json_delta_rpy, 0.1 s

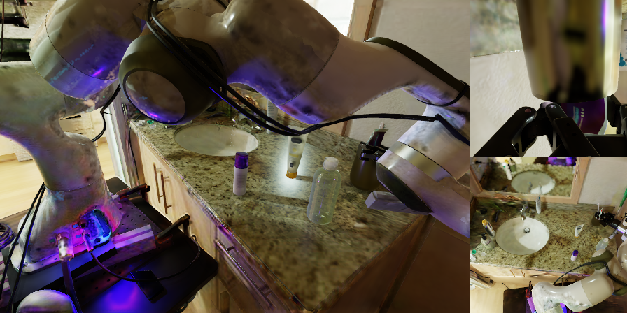R 598 -450 126, 76 65 -11, -64 76 11, 46. Camera -90 -573 384, 66 60 -45, 68 -73 2

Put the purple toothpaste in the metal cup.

{"arm": {"rotation": {"roll": 0.0, "pitch": 0.0, "yaw": 0.2}, "grip": 0.14}}
